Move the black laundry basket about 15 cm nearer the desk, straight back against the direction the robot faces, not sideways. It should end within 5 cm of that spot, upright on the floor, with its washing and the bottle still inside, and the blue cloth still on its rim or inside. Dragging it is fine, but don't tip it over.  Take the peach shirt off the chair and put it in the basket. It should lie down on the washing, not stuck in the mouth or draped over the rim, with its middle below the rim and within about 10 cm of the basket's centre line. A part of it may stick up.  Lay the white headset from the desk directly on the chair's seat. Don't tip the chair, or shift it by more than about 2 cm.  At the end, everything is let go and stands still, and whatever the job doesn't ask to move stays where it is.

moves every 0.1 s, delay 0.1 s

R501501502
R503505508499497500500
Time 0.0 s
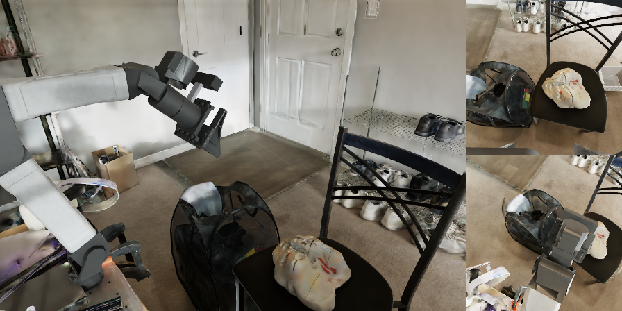C526 R482580421555568548566500425073

R505511518497492501500
R507521530494487502500
R509533540492482503500
R508543548490478503500
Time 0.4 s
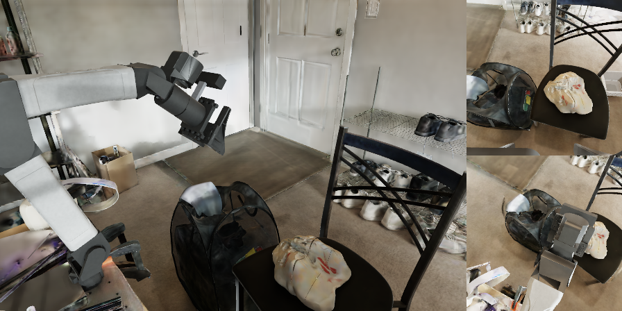C526 R485583429551569551572498430073

R506550554490474503500
R502557560490470503500
R498566562490468503500
R492575563490466503500
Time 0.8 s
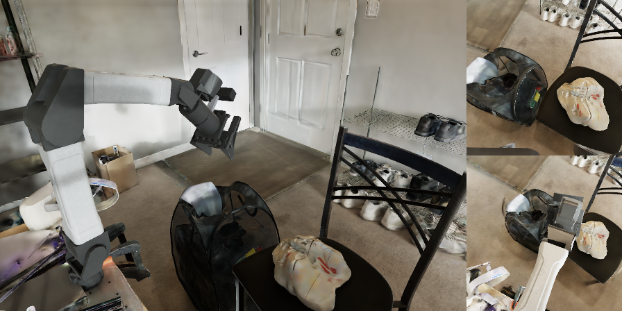C526 R489599448535575556587495452073

R486584562490465503500
R480590559492464503500
R474595553493463503500
R468598545494464503500
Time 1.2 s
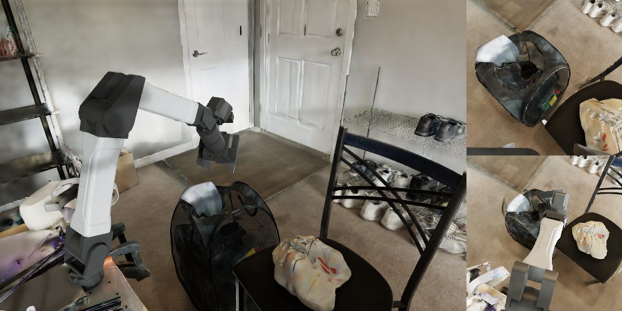C526 R485626469513580558599495485073

R463598538495465503500
R459597530496467503500
R458592522497469503500
R459585515498472503500
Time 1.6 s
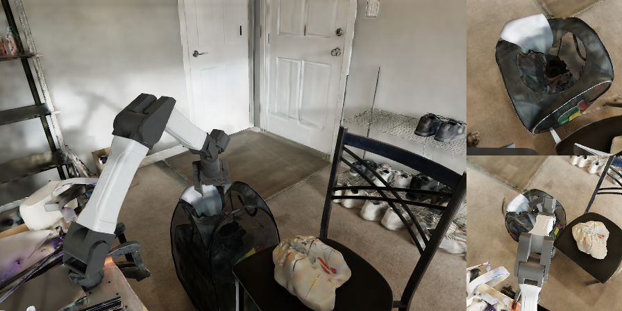C526 R474656481492582556598497518073

R461576508498475503500
R466565503499479503500
R471552499499483503500
R480537497499488503500
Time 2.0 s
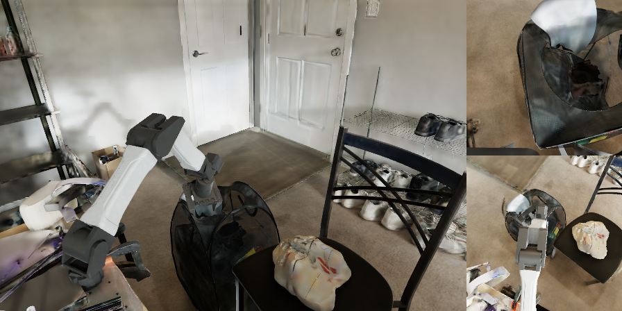C526 R464675484479582552592499539073

R487524496499492502500
R492516496499495501500
R493514495499496501500
R492515494498497502500
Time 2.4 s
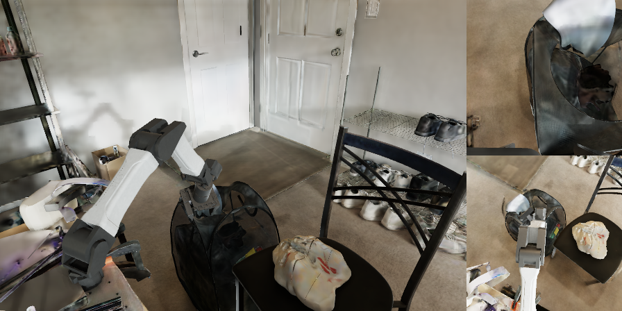C526 R463678485476582552590499543073

R492515493498498502500
R492516493498498502500
R492515492497498502500
R493512493497499502500
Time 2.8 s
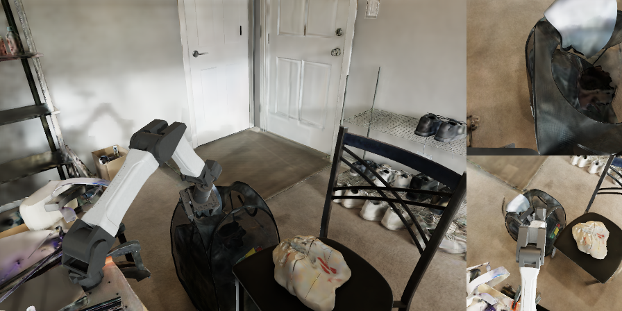C526 R462680484475582552590500544073

R496506495
R499501498
hold
hold
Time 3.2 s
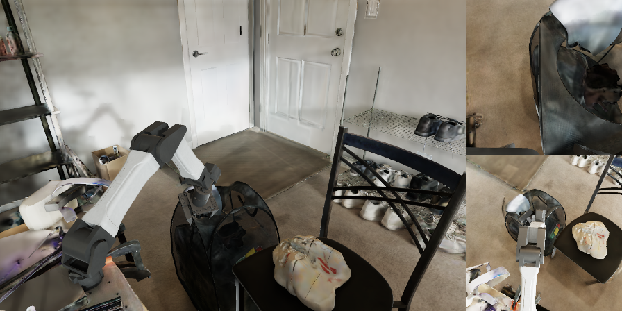C526 R461682483473582550589501545073

hold
hold
R494510506
R488520513
R483530519500499500493
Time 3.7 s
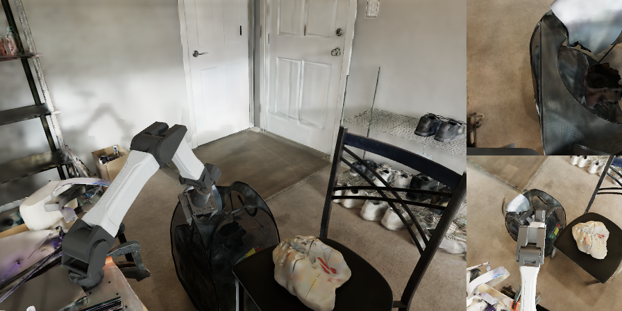C526 R460684485473582551589501546073

R481534521499500500493
R485534522500501499495
R491532524500503499500
R495529523500504498500
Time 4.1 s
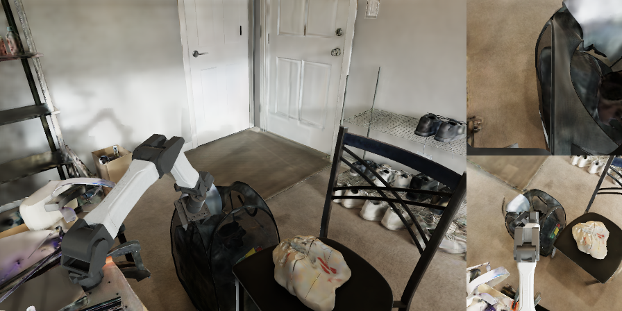C526 R452696492470582549587502549065

R496527520500504498500
R498518511499504498500
R501510504499503499500
R504503502499503499500
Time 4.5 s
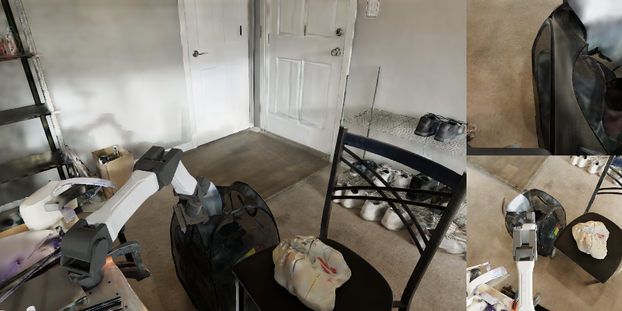C526 R450703496471582549588502548065

R506500503500503499500
R506500503500503499460
R505501501499503499460
R504501500499502499460
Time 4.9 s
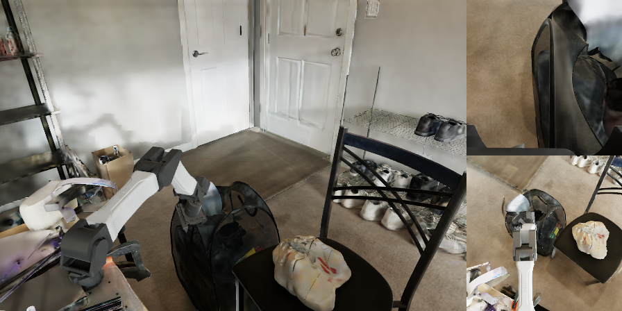C526 R450702497472582550588502547028

R503502499499502499471
R501502498499501500490
R501502498499501500491
R501502498499501500491
